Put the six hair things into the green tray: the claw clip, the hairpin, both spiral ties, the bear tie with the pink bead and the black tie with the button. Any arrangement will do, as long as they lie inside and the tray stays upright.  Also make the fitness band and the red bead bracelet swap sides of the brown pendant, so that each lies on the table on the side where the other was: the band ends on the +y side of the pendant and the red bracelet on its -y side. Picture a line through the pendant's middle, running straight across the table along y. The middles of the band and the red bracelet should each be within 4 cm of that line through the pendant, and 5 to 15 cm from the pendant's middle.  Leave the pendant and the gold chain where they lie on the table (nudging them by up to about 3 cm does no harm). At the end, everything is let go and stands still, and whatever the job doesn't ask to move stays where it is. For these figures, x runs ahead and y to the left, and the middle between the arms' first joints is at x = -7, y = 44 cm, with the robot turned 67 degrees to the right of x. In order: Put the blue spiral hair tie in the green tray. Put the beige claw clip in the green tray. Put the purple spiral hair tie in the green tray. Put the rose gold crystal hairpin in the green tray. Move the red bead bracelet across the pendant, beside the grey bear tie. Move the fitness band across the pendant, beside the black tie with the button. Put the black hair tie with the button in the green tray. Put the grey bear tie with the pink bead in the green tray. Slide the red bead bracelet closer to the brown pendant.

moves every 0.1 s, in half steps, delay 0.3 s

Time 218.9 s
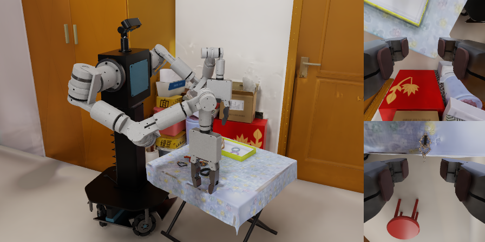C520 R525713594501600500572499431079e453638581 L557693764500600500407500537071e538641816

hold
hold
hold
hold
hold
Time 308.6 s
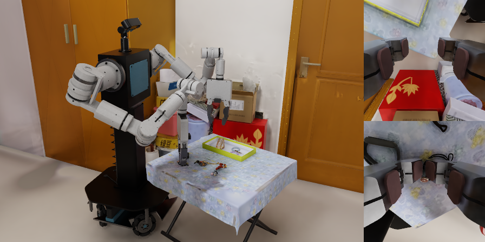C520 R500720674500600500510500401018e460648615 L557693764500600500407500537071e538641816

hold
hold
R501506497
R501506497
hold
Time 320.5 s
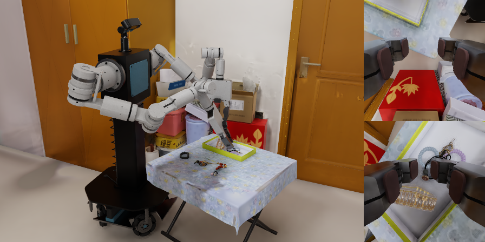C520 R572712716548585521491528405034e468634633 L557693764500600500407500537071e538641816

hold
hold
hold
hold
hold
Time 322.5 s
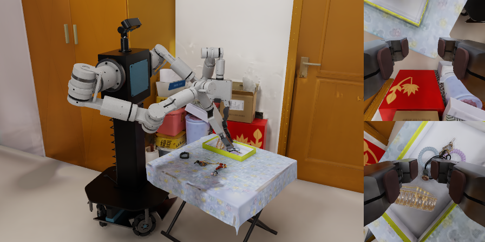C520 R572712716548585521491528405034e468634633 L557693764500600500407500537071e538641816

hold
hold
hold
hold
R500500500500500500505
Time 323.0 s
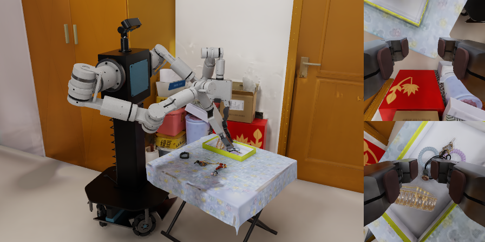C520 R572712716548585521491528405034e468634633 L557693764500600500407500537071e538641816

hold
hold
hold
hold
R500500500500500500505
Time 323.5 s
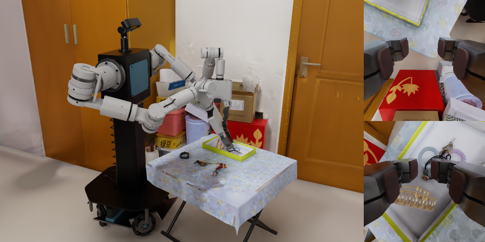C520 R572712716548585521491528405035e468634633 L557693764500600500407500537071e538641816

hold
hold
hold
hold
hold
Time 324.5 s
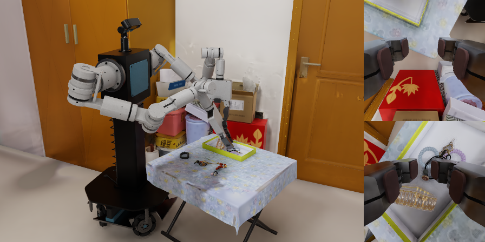C520 R572712716548585521491528405036e468634633 L557693764500600500407500537071e538641816

hold
hold
hold
hold
hold
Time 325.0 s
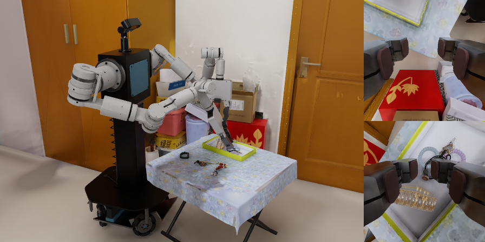C520 R572712716548585521491528405036e468634633 L557693764500600500407500537071e538641816

hold
hold
hold
hold
hold
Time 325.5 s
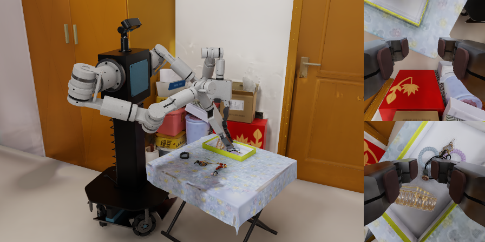C520 R572712716548585521491528405037e468634633 L557693764500600500407500537071e538641816

hold
hold
hold
hold
hold
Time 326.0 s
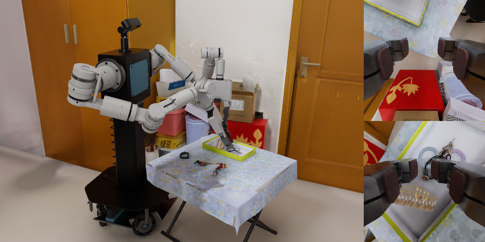C520 R572712716548585521491528405037e468634633 L557693764500600500407500537071e538641816

hold
hold
hold
hold
hold
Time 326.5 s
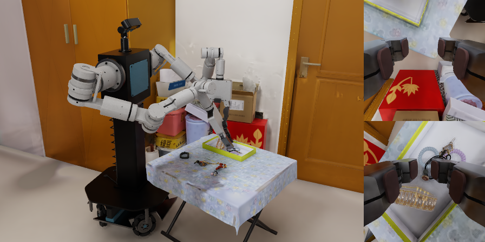C520 R572712716548585521491528405037e468634633 L557693764500600500407500537071e538641816

R500500500500500500505
hold
R499484496
R498468494501502502500
R490456474503512508500
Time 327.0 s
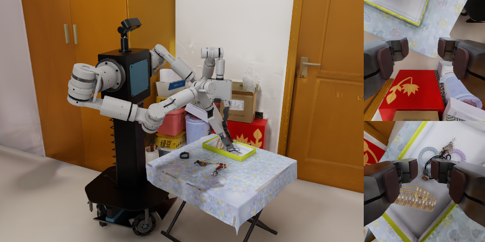C520 R572712716548585521491528405037e468634633 L557693764500600500407500537071e538641816

R482450451506520511505
R479464442507524512507
R477480432507526514500
R475490430508526516506
R474496429506528517509
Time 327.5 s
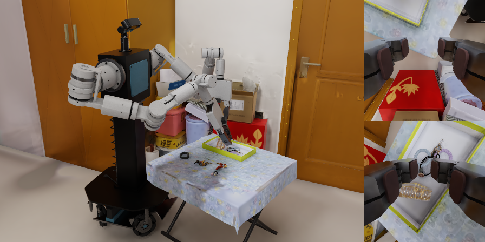C520 R569704709544588518479530407038e470630630 L557693764500600500407500537071e538641816

R475498430505530515505e498506482
R473498431505528515506
R473500431505528513506
R474500429503530514508
R475500430503530514505
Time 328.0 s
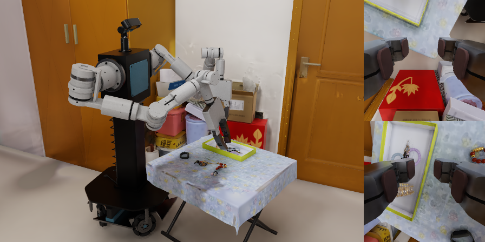C520 R561701690534593514451530418048e470629622 L557693764500600500407500537071e538641816

R473498433503530514507
R473498431501528515500
R473498433500530513500
R472500434500530513500
R473500433500530513500
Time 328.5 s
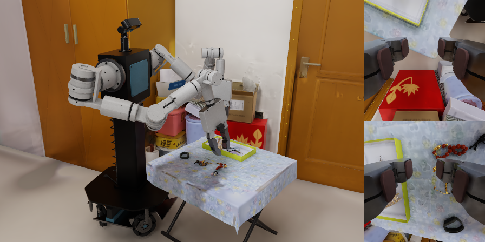C520 R553702671524597508426523437058e469630618 L557693764500600500407500537071e538641816

R473502431500532511500
R473502433500530511500
R475514430498530511500
R474526435497530510500
R482536456498520507500e491504463
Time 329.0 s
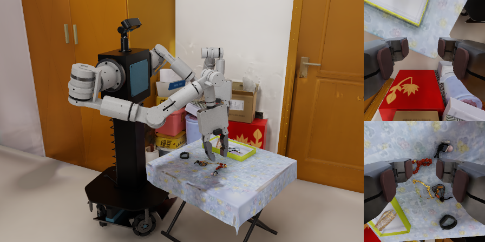C520 R546702652514599502409513461058e469632615 L557693764500600500407500537071e538641816

R489542476499510504500e490506467
R495526481
R499506496
hold
hold
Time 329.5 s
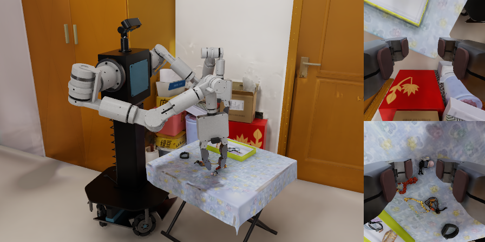C520 R541709640507600498403506479058e467633610 L557693764500600500407500537071e538641816

R500502500500502500500
R499504498500504500500
R499504498499504498500
R499506498500506500500
R497506499e500494487
R499504498500506500500e499494485
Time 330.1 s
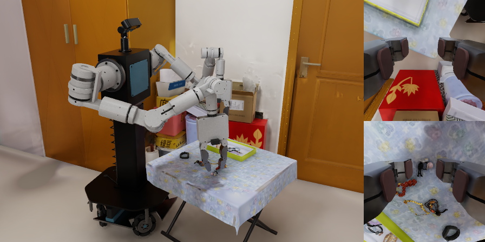C520 R541710639507600498402507480058e467633610 L557693764500600500407500537071e538641816

R501504496499506498500
R499504498
R499502498
R499504498
R500506500
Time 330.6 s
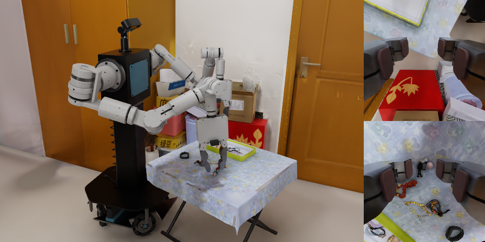C520 R541711639507600498401507485058e467633608 L557693764500600500407500537071e538641816

R500506500
R500506500
R500506500
hold
hold
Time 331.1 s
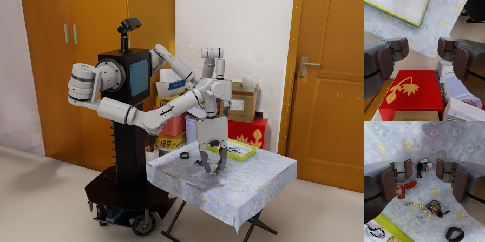C520 R541712639507600498401507485058e466634608 L557693764500600500407500537071e538641816

R500504500
R500506500
R499506498
R500506500
R500504500
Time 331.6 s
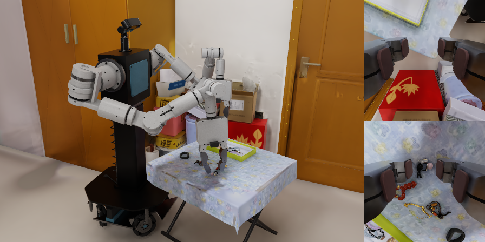C520 R541713639508600498401507485058e466635608 L557693764500600500407500537071e538641816

hold
R500504500
R500506500
R498506501e500494494
R498504501e500494494
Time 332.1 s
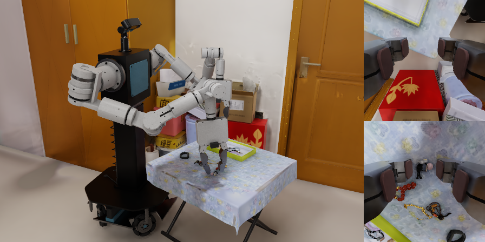C520 R541714639508600498401507485058e466635608 L557693764500600500407500537071e538641816

R501504497
R502506499
hold
R500502500
R499504498
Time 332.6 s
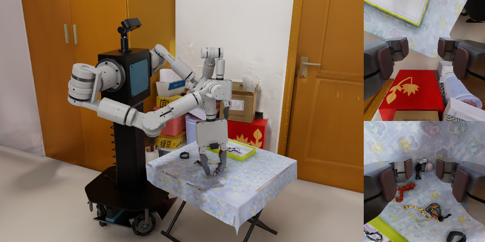C520 R540716639507600498401507485058e465635607 L557693764500600500407500537071e538641816

R500506500
R500506500
hold
R500502500
R500504500
R500506500
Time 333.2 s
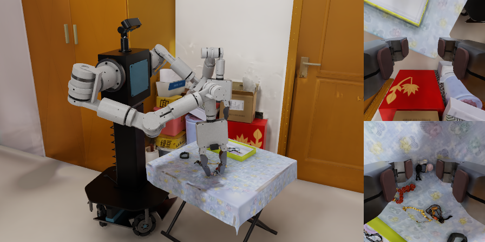C520 R541717639507600498401507485058e465636607 L557693764500600500407500537071e538641816

R500506500
R500504500
R500504500
R500504500
hold
hold
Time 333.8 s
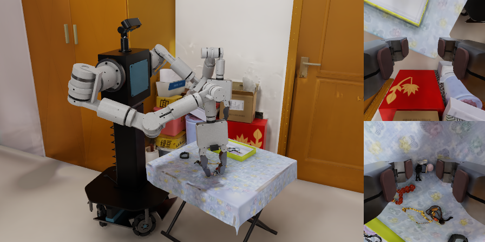C520 R541718639508600498401507485058e465636607 L557693764500600500407500537071e538641816

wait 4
R500502500500502500495
R498504501500502500495
R498502501500500500495
R500502500501500502494
R500504500500500500494
R500504500500500500494
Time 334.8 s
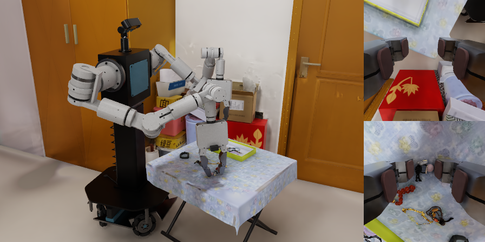C520 R541718639508600498401507485049e465637607 L557693764500600500407500537071e538641816

R500506500
R500504500500500500492
R500504500500500500495
R500502500500500500506
R500496500
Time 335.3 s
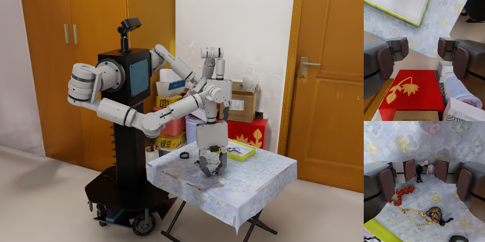C520 R540719639507600498401507486031e465637607 L557693764500600500407500537071e538641816

R500494500
R502484499
R502474499
R500456500500500494500
R501442502501500485500
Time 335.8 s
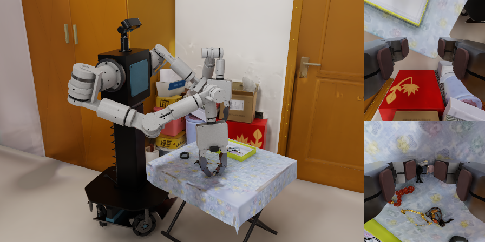C520 R540719639507600498401506485028e465637607 L557693764500600500407500537071e538641816

R503466501500500489500
R502494499
hold
hold
hold
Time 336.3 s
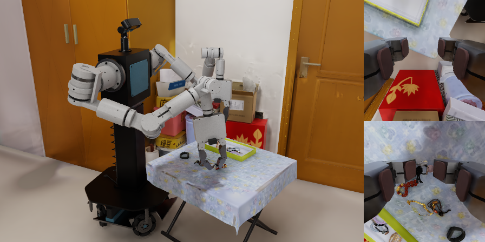C520 R541709639513599498402513485028e464636604 L557693764500600500407500537071e538641816

R503484503502500499500
R507468508502498499500
R528464530502488493500
R545464554504480488500
R555478569505478483500
R562490575504476482500
R563496579501474480500
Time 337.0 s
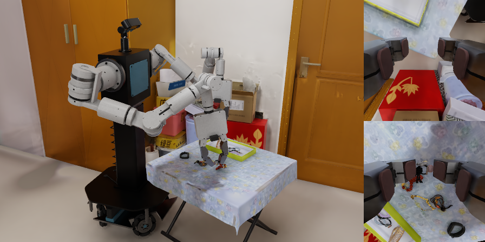C520 R544704643516599500403516480028e466634606 L557693764500600500407500537071e538641816

R563500579501474480500
R558502579499474481500
R560500578499476479500
R559502581499476479500
R561502580499476479500
